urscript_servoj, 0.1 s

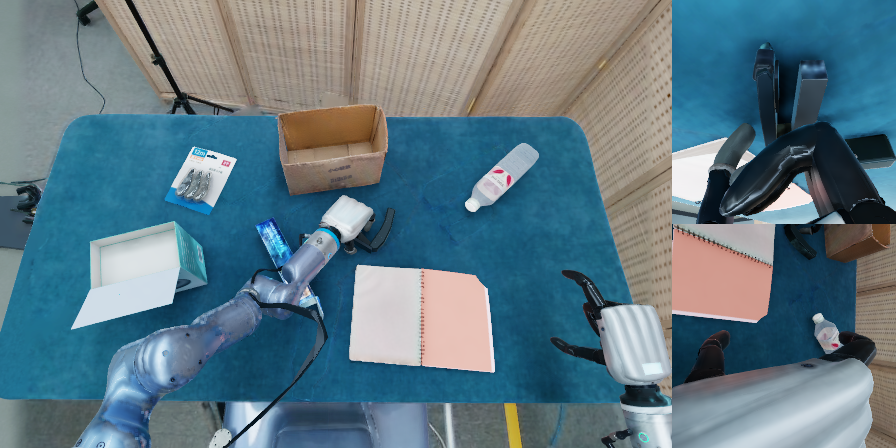R joints 2 -62 3 -94 -93 94 5, 328 -381 218, 55 39 -74, 80 2 60, 105, tips 10 68 137, 5 159 139, -8 82 87, -26 81 81, -40 82 67. L joints -87 -115 -11 -35 37 23 19, 512 -68 17, -25 -43 -87, 86 -51 0, 50, tips 17 94 115, 34 134 135, 33 87 88, 41 86 64, 54 82 51. Camera 216 -19 821, 38 1 -93, 2 -100 0
servoj([0.0431, -1.0815, 0.0445, -1.6406, -1.6232, 1.6360, 0.0845]) # right
rq_move(0) # right
set_thumb([0.010, 0.068, 0.137]) # right
set_index([0.005, 0.159, 0.139]) # right
set_middle([-0.008, 0.082, 0.087]) # right
set_ring([-0.026, 0.081, 0.081]) # right
set_little([-0.040, 0.082, 0.067]) # right
servoj([-1.5130, -2.0067, -0.1916, -0.6059, 0.6403, 0.3995, 0.3380]) # left
rq_move(132) # left
set_thumb([0.017, 0.094, 0.115]) # left
set_index([0.034, 0.134, 0.135]) # left
set_middle([0.033, 0.087, 0.088]) # left
set_ring([0.041, 0.086, 0.064]) # left
set_little([0.054, 0.082, 0.051]) # left

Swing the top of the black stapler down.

servoj([-1.5141, -2.0060, -0.1912, -0.6115, 0.6298, 0.3969, 0.3438]) # left
rq_move(75) # left
set_thumb([0.018, 0.089, 0.120]) # left
set_index([0.033, 0.141, 0.136]) # left
